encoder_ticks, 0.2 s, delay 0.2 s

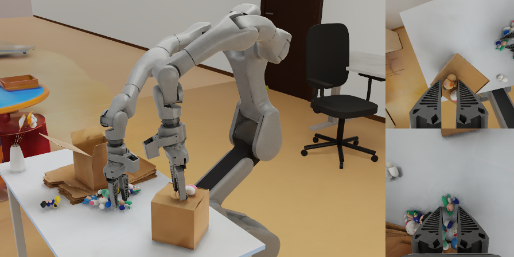R joints 13 4 -133 -40 38 -11 58, 429 -18 24, 0 0 -100, 90 43 1, 48. L joints -51 27 155 -72 -141 65 4, 353 311 188, -9 5 -99, -24 -97 -3, 50. Base. Camera 1038 1453 897, -51 -79 -34, -84 54 0
2201,2094,536,1588,2475,1927,2702,48,1472,2359,3810,1225,445,2788,2094,50,0,0,2048

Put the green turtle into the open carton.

2192,2098,535,1600,2473,1931,2703,49,1472,2357,3809,1226,445,2788,2092,51,0,0,2048
